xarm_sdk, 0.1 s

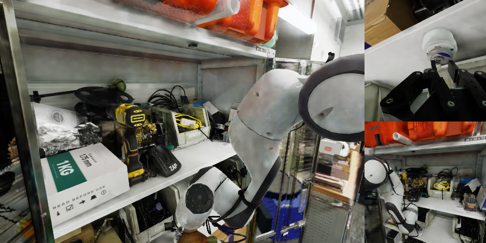R 678 173 58, 56 -16 -82, 28 96 1, 27. Camera 167 442 603, 86 -46 -21, -47 -88 1
arm.set_servo_cartesian([678.3, 173.3, 57.5, 179.6, 35.3, 163.6])
arm.set_gripper_position(261)

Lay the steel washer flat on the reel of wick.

arm.set_servo_cartesian([630.0, 169.3, 110.4, 180.1, 33.8, 163.8])
arm.set_gripper_position(255)
